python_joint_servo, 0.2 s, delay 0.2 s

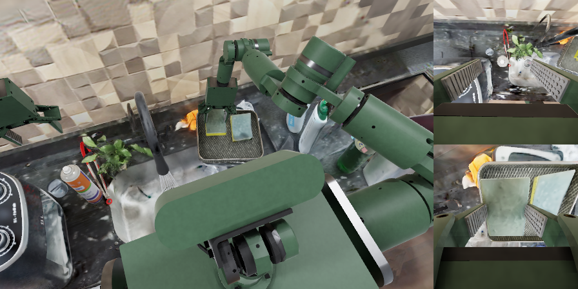R joints 10 122 45 50 62 65 7, 594 -164 135, 7 10 -99, -29 -95 -11, 64. L joints -48 62 22 -90 -121 88 -55, 527 320 415, 21 0 -98, 0 -100 0, 85. Torso joints 344. Base. Camera 17 53 1031, 46 -18 -87, -36 -93 0
right.servo_j([0.181, 2.134, 0.782, 0.865, 1.088, 1.130, 0.131])
right.gripper.move(0.064)
left.servo_j([-0.838, 1.084, 0.377, -1.568, -2.119, 1.529, -0.967])
left.gripper.move(0.085)
torso.move(0.344)
base.move(0.000, 0.000, 0.000)

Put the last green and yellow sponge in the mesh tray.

right.servo_j([0.136, 2.131, 0.779, 0.855, 1.092, 1.091, 0.131])
